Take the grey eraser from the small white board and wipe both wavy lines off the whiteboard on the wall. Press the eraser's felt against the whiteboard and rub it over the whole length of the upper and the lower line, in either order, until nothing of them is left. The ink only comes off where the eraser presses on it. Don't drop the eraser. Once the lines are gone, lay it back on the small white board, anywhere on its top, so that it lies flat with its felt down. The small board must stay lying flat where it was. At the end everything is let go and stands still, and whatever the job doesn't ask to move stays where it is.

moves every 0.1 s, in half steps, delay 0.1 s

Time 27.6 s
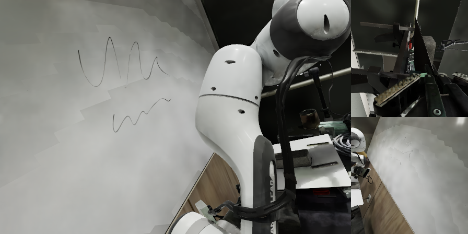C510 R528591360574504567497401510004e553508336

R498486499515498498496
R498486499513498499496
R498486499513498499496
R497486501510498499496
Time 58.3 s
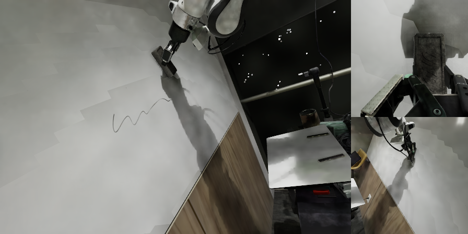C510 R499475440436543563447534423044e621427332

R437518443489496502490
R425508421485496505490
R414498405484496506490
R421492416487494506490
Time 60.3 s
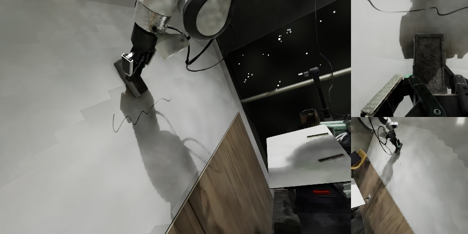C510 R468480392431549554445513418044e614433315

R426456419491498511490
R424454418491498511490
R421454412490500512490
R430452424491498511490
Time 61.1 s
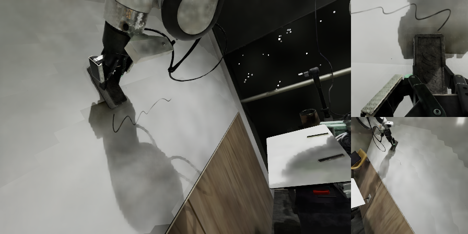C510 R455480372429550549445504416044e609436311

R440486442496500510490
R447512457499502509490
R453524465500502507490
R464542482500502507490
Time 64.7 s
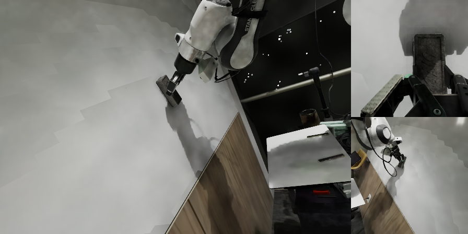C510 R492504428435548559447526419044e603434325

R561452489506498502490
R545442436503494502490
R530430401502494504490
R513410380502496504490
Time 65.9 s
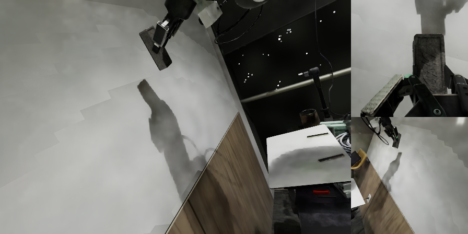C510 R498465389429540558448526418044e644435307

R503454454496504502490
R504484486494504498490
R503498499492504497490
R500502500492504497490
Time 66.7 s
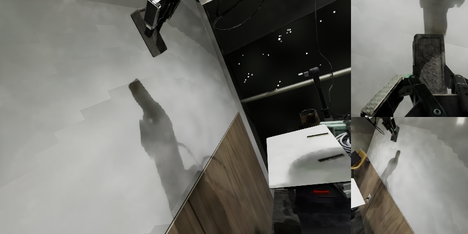C510 R499459383430540559446524419044e650436305

R496502500
hold
hold
hold
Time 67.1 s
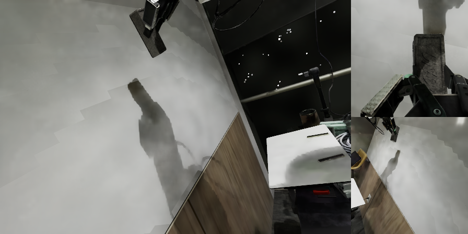C510 R498460383430541558447523419044e650436306

hold
hold
hold
hold
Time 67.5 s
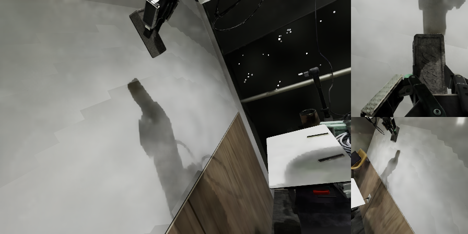C510 R498459383430541558447524419044e650436306

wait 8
R522522500494502491490
R542546501487502482490
R546552499485502479490
R556568493481500474490
R562578492478502472490
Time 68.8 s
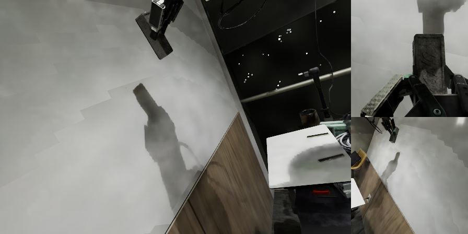C510 R502463384433548557447524418044e654435309

R559578493479502473490
R564580493479502470490
R568580494479502470490
R565574494481500471490
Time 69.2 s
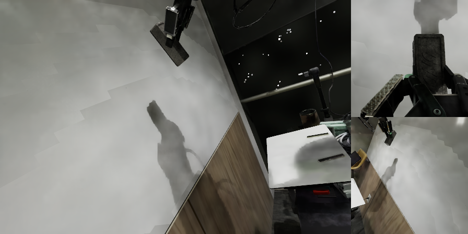C510 R511475383444565551449522416044e660435315

R566576493481500471490
R571578493479500470490
R566574493479502473490
R568574494478502472490
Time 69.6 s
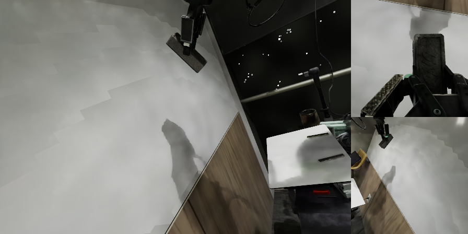C510 R520486383454577544452520415044e664435319

R570576495479502470490
R565570494481502471490
R565572494479502470490
R566576493479502470490
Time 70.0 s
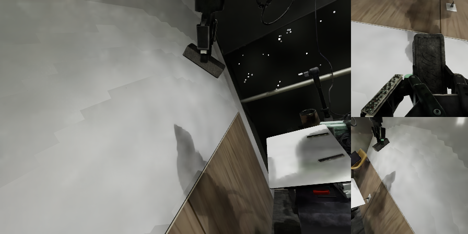C510 R530496383467587536453518413044e665434321

R561572494479502473490
R560576496478502472490
R560578496477502469490
R557574496478502472490
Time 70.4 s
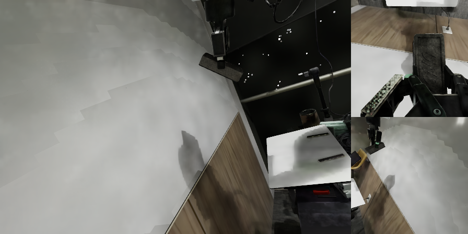C510 R538505382478594528454515412044e666434323

R554578497477502469490
R554582497477502469490
R550578496479502470490
R547582497477502469490
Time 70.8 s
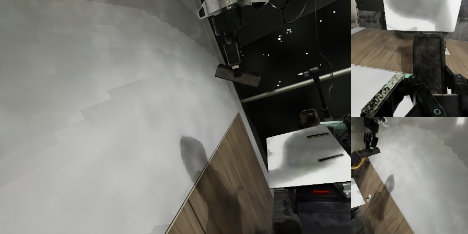C510 R547517382494599516456512411044e662432326

R547586497477504469490
R544582497479504470490
R542586498477504469490
R540590500477504466490
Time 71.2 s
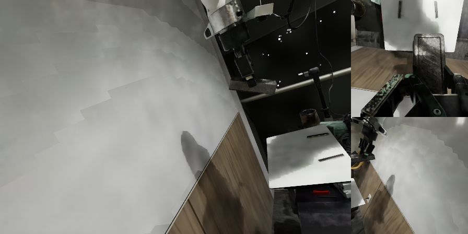C510 R554528381508600505457508410044e655429331

R537584502479504470490
R533588504478504467490
R530590505477504466490
R525582506478504467490
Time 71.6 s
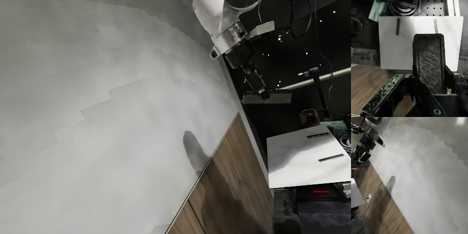C510 R559539380520598496457505410044e646426336

R521586508478506467490
R517590511478506464490
R513584509478506467490
R510590511480504468490
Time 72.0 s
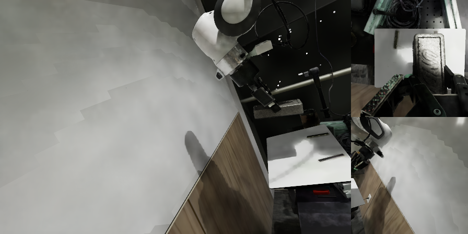C510 R563552379534593485456502410044e633425344

R505594510482504469490
R505592510482504472490
R502596508488504478490
R501594510493504486490
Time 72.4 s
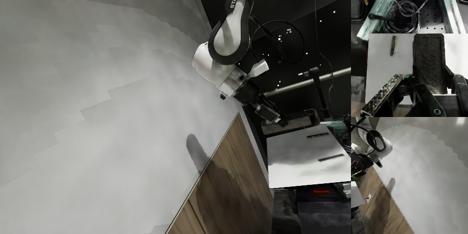C510 R565566379546585476456499410044e615428354

R497588512497504493490
R495572511
R495560511
R495550511
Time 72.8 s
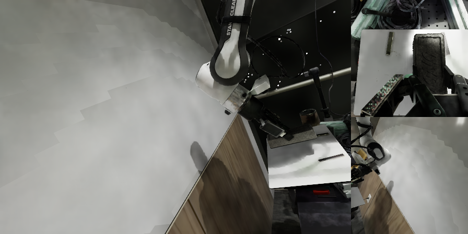C510 R565576379549583474455498411044e606432360

R498544511
R498540511
R498534511
R498532511
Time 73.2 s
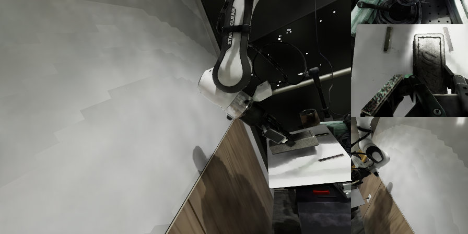C510 R565581379549583474455498411044e603433362

R500530512
R501532510
R501532510
R501528510
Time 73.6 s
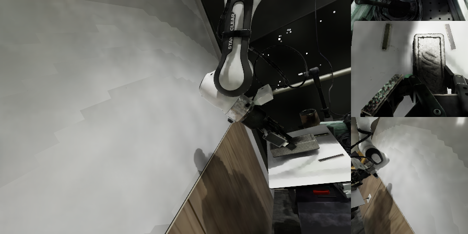C510 R564584379549583474455498411044e601435363

R501522510
R500516512
R500512512
R500510512
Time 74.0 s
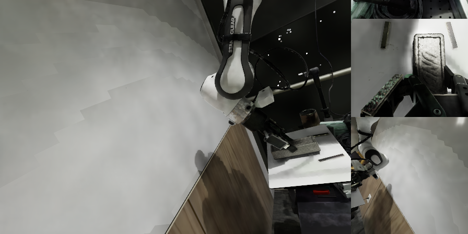C510 R564586379549583473455498411044e599436364

R502510508
R503508507
R502506504
R502502504
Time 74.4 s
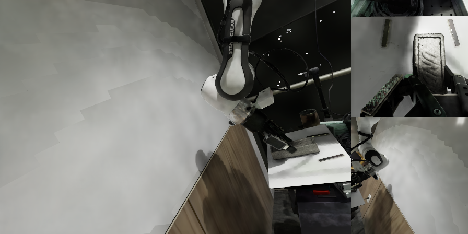C510 R564587380548584473454498411044e599436364

hold
R501498503
hold
hold
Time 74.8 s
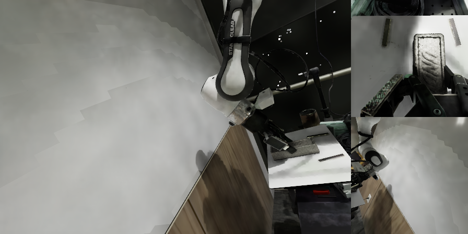C510 R564587381548584474454498411044e599436365

hold
hold
R501498498501500498526
R501498498501500498526
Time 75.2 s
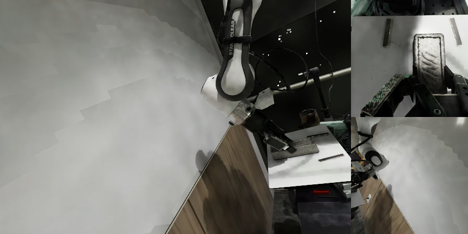C510 R564587381548584474454499411044e599436365

R499498497500500500526
R499498497500498500519
R499498497498498499510
hold
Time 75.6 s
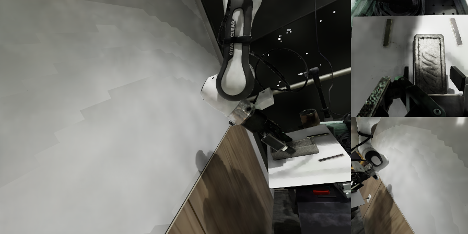C510 R564587381549584474454500411070e598436365

hold
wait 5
R501474498500500500518
R501450498500500500518
R500410500500500500515
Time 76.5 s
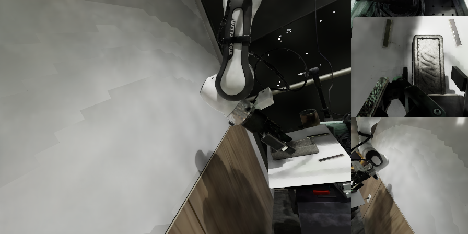C510 R564587381549583474454500411078e599436364

R501378498501500503505
R501352498
R503340495
R504380493
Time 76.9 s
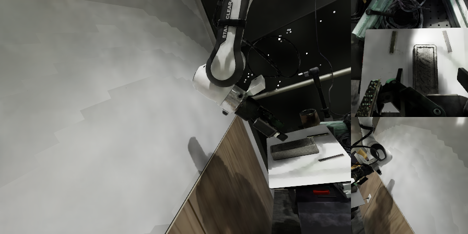C510 R564569382551582474454501411088e608431359

R505428492
R506470490
R508496488
R509506487
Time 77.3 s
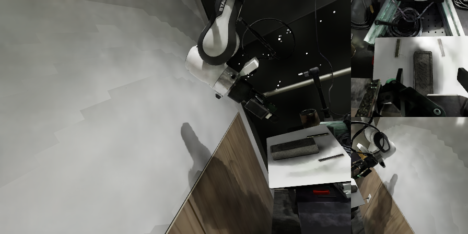C510 R564559382549584476454501411088e615428355

R508506488
R502504489
R498502492
R496500495
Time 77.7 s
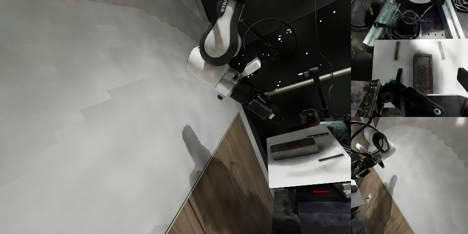C510 R565560381550583475455500411088e615428355

R495498497
R496498500
hold
hold
